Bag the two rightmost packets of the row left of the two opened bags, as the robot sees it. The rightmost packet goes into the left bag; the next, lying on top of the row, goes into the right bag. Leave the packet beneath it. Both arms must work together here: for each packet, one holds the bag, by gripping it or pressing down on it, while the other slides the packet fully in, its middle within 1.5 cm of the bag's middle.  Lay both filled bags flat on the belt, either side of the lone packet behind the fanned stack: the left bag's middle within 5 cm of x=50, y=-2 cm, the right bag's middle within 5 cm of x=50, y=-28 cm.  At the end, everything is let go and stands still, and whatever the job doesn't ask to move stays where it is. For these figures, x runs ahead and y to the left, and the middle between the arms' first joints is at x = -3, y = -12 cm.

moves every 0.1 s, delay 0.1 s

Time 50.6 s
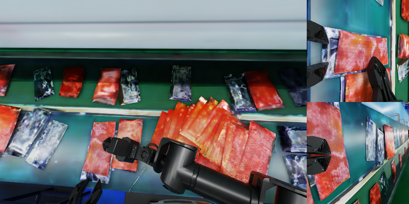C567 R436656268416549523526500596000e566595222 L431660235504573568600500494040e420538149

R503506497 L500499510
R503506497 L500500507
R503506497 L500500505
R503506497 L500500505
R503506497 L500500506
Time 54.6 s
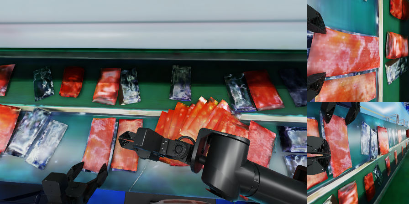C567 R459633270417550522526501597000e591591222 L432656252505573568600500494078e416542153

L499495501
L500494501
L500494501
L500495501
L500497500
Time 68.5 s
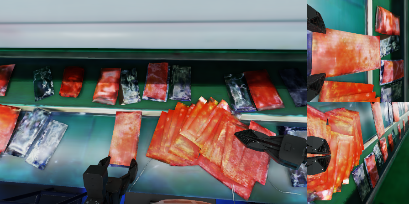C567 R564634274427554543551500586000e643531208 L461648257505573568600500492078e404552167

L520498521500504500490
L527494530501505499490
L529494531501505499490
L529494531501505498490
L520494521502503498490
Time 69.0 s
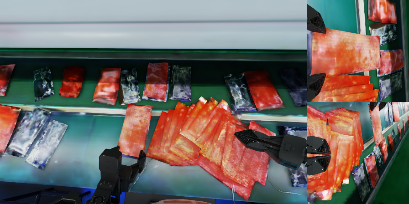C567 R564634274427554543551500586000e643531208 L471648266510574566599501484078e406561173

L520494521502503499490
L525497522500505499490
L529494531501505498490
L520494522501503498490e517521510
L521495520501503499490e519521511
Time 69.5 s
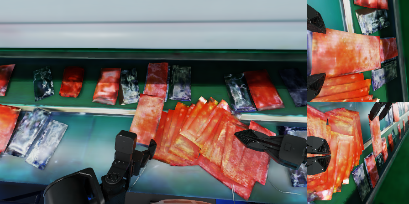C567 R564634274427554543551500586000e643531208 L481646277516574566597501475078e411573181

L525497523500503499490
L530494530501504498490
L521496521
L521496520501502499490
L527499521500503499490
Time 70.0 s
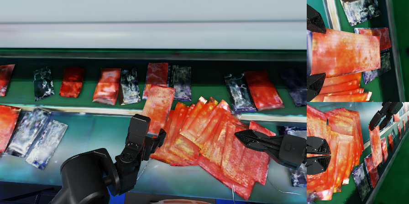C567 R564634274427554543551500586000e643531208 L489645287520573565595501470078e418582188

L533496527501503499490
L523497518
L524497517500502498490
L528499520
L534497526501502498490
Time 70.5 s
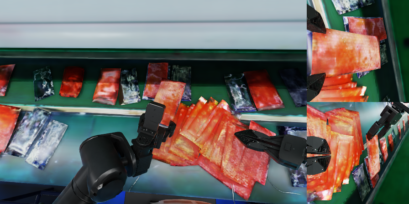C567 R564634274427554543551500586000e643531208 L499645295522574564594501466078e427590199

L525497517
L524498515
L530500519
L536498523
L525498515
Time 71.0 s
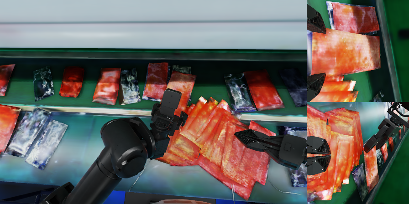C567 R564634274427554543551500586000e643531208 L512646307524573564594501465078e439595210

L525498514e516503523
L530500518e520502529
L537498523
L527498514
L526498514500499499490
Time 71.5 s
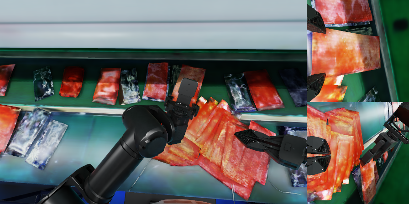C567 R564634274427554543551500586000e643531208 L523647315524573564594501465078e448596221

L531500518e520497529
L539497522e522494535
L525497515
L526498513
L531500517500499499490e520491527
